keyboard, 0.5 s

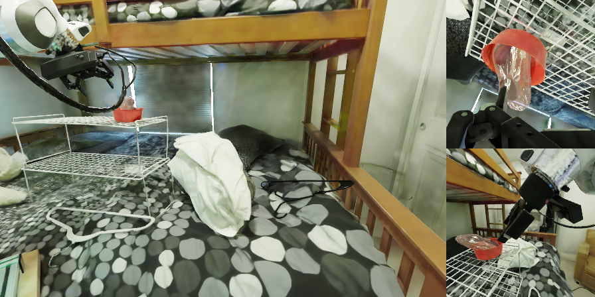R -422 38 795, 12 76 64, -95 28 -16, 88. Camera 502, 0 30 95, 100 1 0

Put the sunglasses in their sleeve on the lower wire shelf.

> d11 f1 w38 i2 q2 l1
